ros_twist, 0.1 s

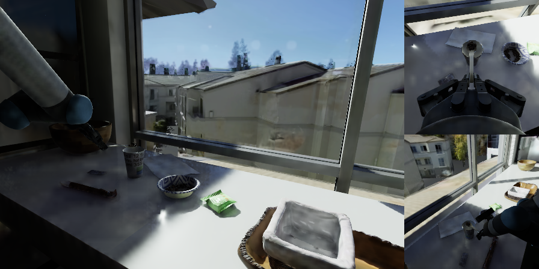R 503 250 155, 55 -16 -82, -26 -97 1, 10. Camera 14 -456 380, 85 49 -22, 50 -86 2

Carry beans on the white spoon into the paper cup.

twist: {linear: {x: 0.067, y: -0.019, z: 0.087}, angular: {x: 0.25, y: 1.04, z: -0.02}}
gripper: {position: 0.000}
